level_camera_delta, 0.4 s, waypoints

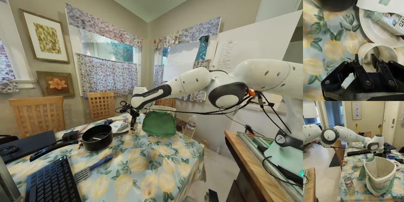R -142 398 620, -19 98 2, -3 -2 100, 36. Camera 477, 1 26 97, 100 -4 0

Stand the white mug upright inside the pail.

R495501500499501501501
